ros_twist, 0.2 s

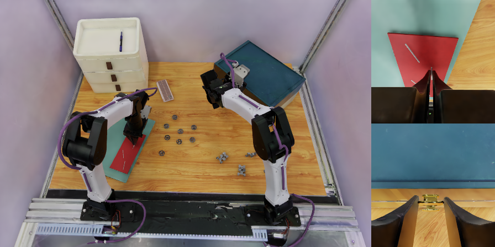R 489 -199 137, 65 -68 -34, -73 -69 -1, 39. L 287 240 30, 3 7 -100, -23 -97 -7, 1. Camera -164 1 957, 51 2 -86, 3 -100 -1

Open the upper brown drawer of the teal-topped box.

right_twist: {linear: {x: -0.012, y: 0.013, z: 0.000}, angular: {x: 0.01, y: 0.00, z: -0.02}}
right_gripper: {position: 0.033}
left_twist: {linear: {x: -0.001, y: 0.007, z: -0.002}, angular: {x: 0.00, y: 0.01, z: 0.00}}
left_gripper: {position: 0.000}
